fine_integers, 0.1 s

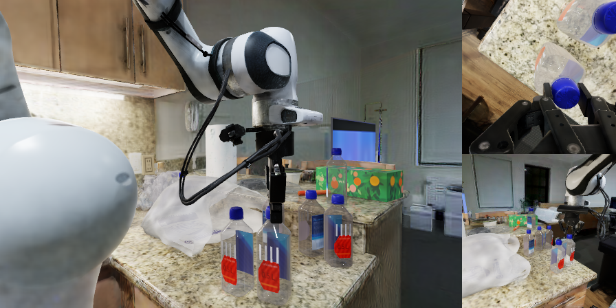R 388 -47 65, -2 -1 -100, 85 53 -2, 31. Camera -57 -275 209, 80 60 -5, 60 -80 -2
38843,-4673,6454,-15214,-27292,253,3138

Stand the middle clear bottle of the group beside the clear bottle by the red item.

38313,-3954,5929,-16041,-27000,-95,0
